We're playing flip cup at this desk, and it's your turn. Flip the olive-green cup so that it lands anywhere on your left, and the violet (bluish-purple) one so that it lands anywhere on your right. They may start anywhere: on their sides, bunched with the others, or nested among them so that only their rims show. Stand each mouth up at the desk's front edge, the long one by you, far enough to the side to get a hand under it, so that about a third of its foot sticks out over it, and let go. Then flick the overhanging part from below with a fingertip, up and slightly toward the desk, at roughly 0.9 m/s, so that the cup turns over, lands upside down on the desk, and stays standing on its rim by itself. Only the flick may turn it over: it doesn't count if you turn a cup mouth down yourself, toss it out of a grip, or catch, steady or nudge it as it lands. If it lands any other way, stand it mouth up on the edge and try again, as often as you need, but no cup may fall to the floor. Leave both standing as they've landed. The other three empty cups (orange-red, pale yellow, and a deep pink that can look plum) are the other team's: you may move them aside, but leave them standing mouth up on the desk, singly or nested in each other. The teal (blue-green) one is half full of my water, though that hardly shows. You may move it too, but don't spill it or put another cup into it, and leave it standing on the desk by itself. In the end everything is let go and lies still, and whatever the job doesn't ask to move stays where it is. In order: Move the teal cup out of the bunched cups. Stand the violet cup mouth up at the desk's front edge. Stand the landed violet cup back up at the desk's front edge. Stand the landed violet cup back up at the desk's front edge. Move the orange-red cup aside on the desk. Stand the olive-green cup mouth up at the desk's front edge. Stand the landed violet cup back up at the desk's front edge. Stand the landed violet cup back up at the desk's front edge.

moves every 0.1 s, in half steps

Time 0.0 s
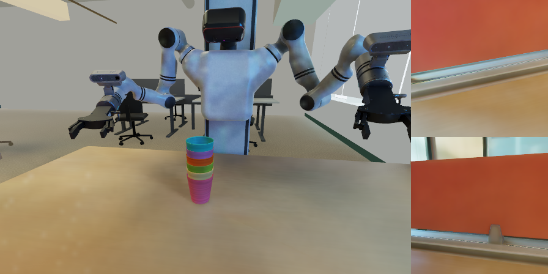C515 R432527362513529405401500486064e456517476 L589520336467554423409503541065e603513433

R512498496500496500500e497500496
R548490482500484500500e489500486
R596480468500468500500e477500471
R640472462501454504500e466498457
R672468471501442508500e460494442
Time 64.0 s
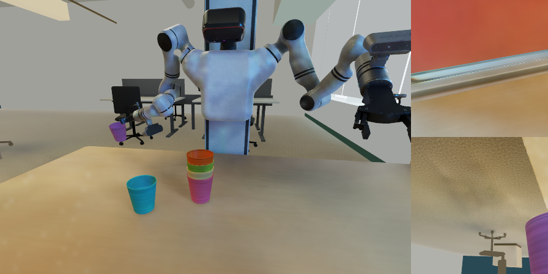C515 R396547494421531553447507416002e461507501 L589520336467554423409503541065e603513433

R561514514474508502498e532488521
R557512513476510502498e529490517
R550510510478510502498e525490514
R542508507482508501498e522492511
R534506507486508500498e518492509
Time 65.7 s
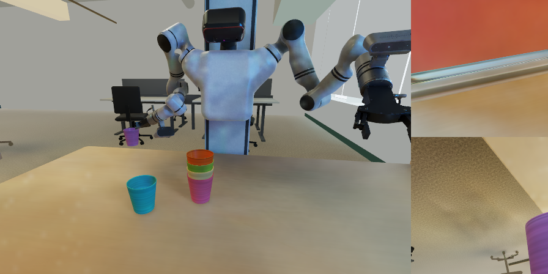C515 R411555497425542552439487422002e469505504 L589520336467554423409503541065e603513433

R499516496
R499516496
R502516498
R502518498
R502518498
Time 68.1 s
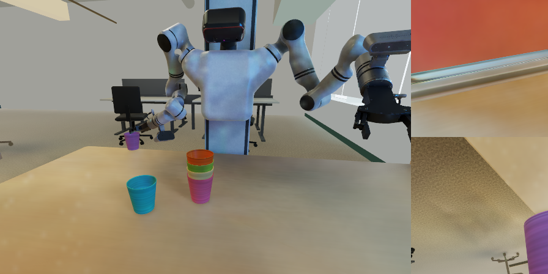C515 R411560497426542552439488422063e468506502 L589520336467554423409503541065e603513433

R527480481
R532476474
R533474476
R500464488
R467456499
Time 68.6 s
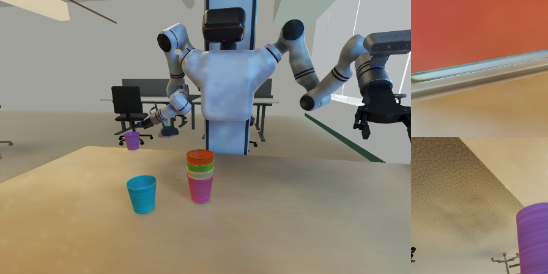C515 R416554493426543552439489422063e470508500 L589520336467554423409503541065e603513433

R448448507
R450452506e494490515
R470470503e508494509
R492490503
hold
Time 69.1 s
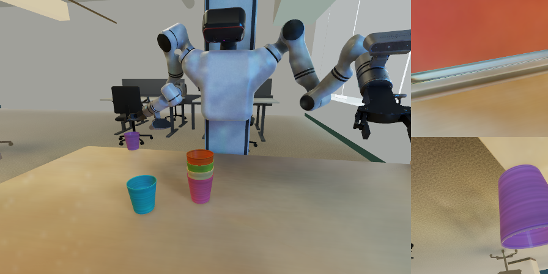C515 R407545494425542552439488422063e468506503 L589520336467554423409503541065e603513433

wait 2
R498500502502500500500e502500500
R493496505510496498500e503498504
R486492511520490499500e505494507
R478486516530484499500e506490511
R473484521542480497500e509488515
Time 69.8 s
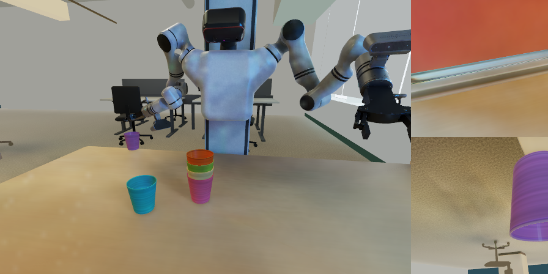C515 R405544495423536552444500417063e469505504 L589520336467554423409503541065e603513433

R469480523552476495500e511486516
R467480522560472492500e512482520
R467480522567470489500e514480522
R469482519575470487500e516478522
R473488519581468485500e516478522
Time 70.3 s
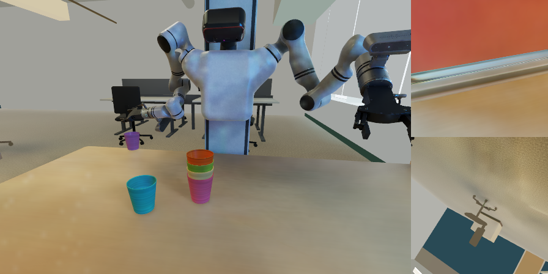C515 R396539501411513544472559424063e472500509 L589520336467554423409503541065e603513433

R476498516584466482500e516474524
R483506517590466479500e518472523
R491516518593466476500e520472521
R499528520595468474500e521472519
R508538525595468472500e521472519
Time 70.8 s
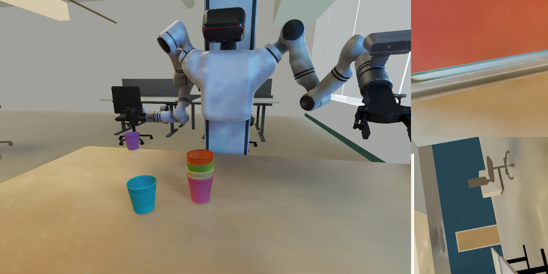C515 R394544505403506522505600492063e477494514 L589520336467554423409503541065e603513433

R517546528590470471500e519472517
R524552536586470471500e519474515
R531556541580472470500e518474513
R536554547576474471500e516476512
R538550546567476475500e516480510
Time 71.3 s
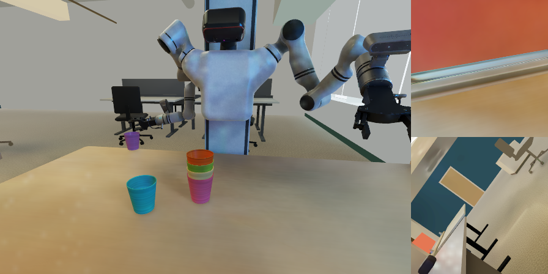C515 R401557515403522507521573565063e482487518 L589520336467554423409503541065e603513433

R536542547555480479500e513484506
R533536541545484480500e511486506
R525526530532488485500e507488505
R515514520519494491500e505494503
R507506507508498497500e502498500
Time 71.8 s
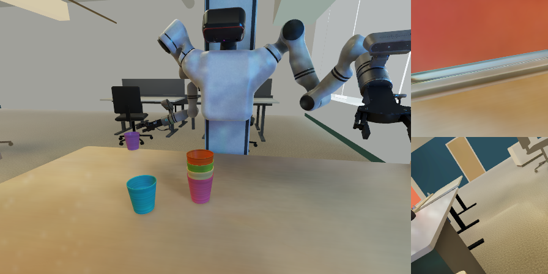C515 R407564523406533505521548585063e484485519 L589520336467554423409503541065e603513433

R502502502
hold
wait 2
R500518486507490495500e494506499
R503566455527470481500e483518495
R512622425549446467500e469534487
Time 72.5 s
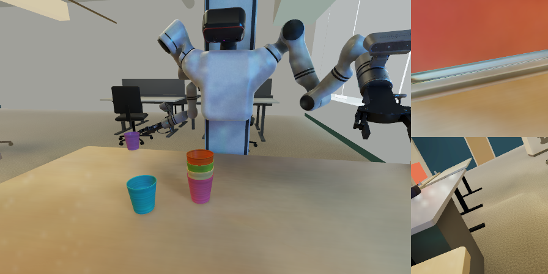C515 R408574518409541497511532594063e482487518 L589520336467554423409503541065e603513433

R526654415560430462500e461544482
R540656426563426463500e458544477
R542630448556436468500e464538478
R528582473535458480500e477522486
R511532490513482494500e490512491
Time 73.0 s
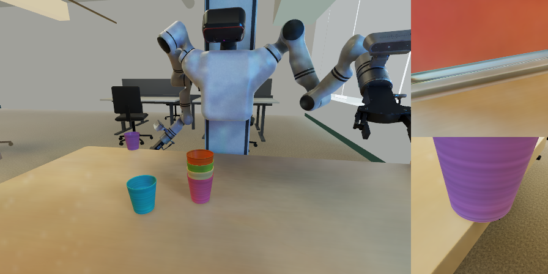C515 R416603505430568480466492594063e474494514 L589520336467554423409503541065e603513433

R500508500
R501502496
hold
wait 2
R478472491493502507500e503490508
R423394476474506529500e510472521
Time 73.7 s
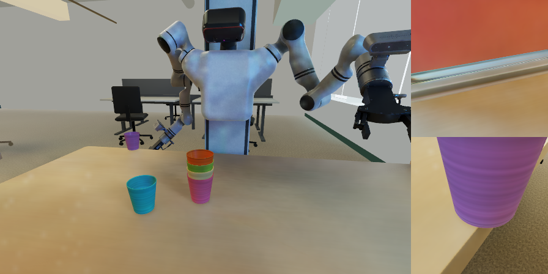C515 R413599503426564477466495594063e474494515 L589520336467554423409503541065e603513433

R370288465452506555500e518450534
R361202456443496570500e525434538
R427308474467492544500e516456524
R460306468472484539500e515456520
R477268445465474544500e522448521
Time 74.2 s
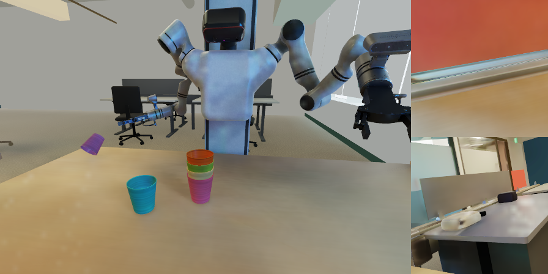C515 R390541492411512456458516589063e479483521 L589520336467554423409503541065e603513433

R487296460474476541500e515456516
R505430483492488513500e505484505
R502488498
hold
hold
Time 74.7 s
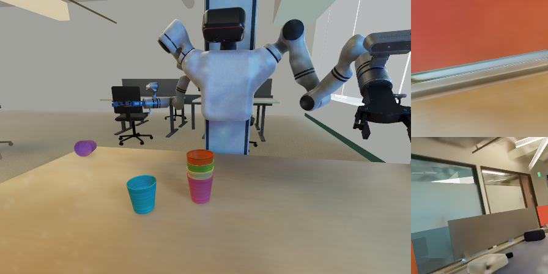C515 R389524488414498449449517584063e480478523 L589520336467554423409503541065e603513433

hold
hold
L478498500500506500500e499498494
L415492502502524500500e496494476
L338484513504548497500e490488453
L279480539503568493500e485482434
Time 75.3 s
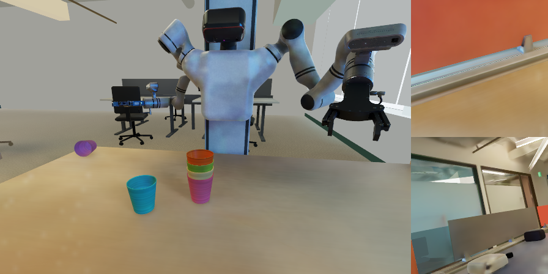C515 R389524488414498448449517584063e480478523 L573519337455556431417502556065e603512429

L259484577504580487500e477474425
L270494615504586477500e470466416
L303506642503586469500e463458415
L353520652500582462500e460454419
L408530643497572458500e460452430
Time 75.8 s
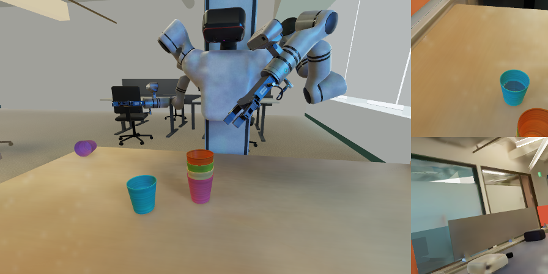C515 R389524488414498448449517584063e480478523 L517522371436574482485511598065e594503408

L453534619495558460500e462456443
L482528584495544468500e471464460
L497518545494526479500e482476477
L500506514496510490500e492490489
L500500502
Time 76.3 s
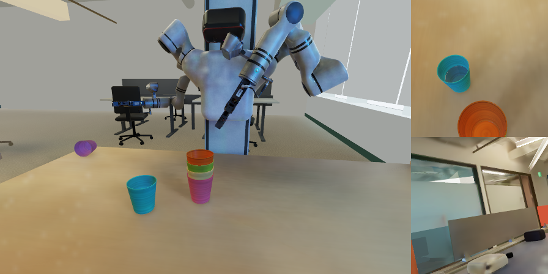C515 R389524488414498448449517584063e480478523 L513527387449586495514514598065e588496400

hold
hold
hold
L488522498500500500460
L473542496500500500460
L464552500500498500468
